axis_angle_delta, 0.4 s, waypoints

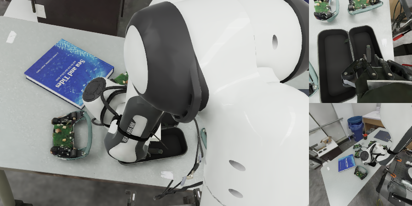R 387 14 28, -7 -49 -87, -99 13 1, 33. Camera 10 199 888, 52 -23 -82, -13 -97 18

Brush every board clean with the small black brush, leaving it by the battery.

position: 0.1 0.0 -1.1; rotation: -0.29 -0.88 0.36 0.2; gripper: 3.4
